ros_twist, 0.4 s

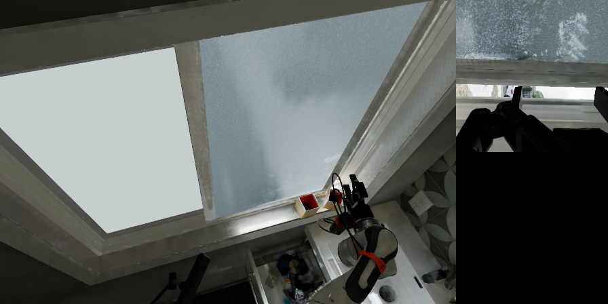R 644 -524 422, 100 -1 2, -2 4 100, 78. Camera 154 -15 1387, 57 -6 -82, -11 -99 0

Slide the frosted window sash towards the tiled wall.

twist: {linear: {x: 0.000, y: 0.000, z: -0.002}, angular: {x: 0.01, y: -0.01, z: 0.00}}
gripper: {position: 0.088}
